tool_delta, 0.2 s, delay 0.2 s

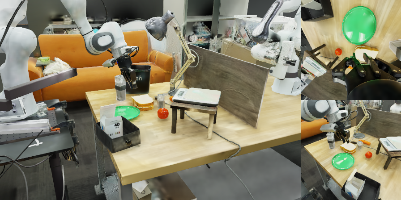R -91 440 1278, 32 93 -15, -42 28 86, 37. Camera 576, 0 38 93, 100 0 0

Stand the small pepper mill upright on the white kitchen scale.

R398476551483494541521
